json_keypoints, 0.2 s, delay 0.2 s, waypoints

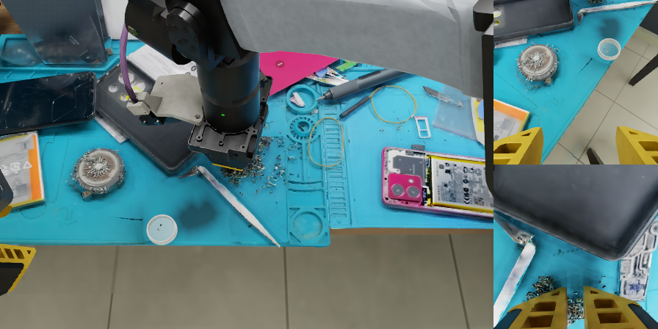R 275 33 21, -1 -1 -100, 96 -26 -1, 7. L 150 238 94, 41 -58 -71, -82 -58 -1, 46. Camera -9 19 537, 46 0 -89, -1 -100 0
{"right": {"points": [275.7, 33.4, 140.8, 261.9, 36.2, 20.9, 287.5, 29.2, 20.7]}, "left": {"points": [100.0, 307.2, 178.8, 122.5, 219.1, 93.7, 176.7, 257.3, 94.3]}}

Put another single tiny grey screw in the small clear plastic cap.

{"right": {"points": [275.9, 32.3, 134.8, 261.5, 34.4, 14.9, 287.8, 27.1, 14.7]}, "left": {"points": [100.7, 307.6, 178.7, 123.6, 219.4, 93.9, 177.7, 257.5, 94.7]}}
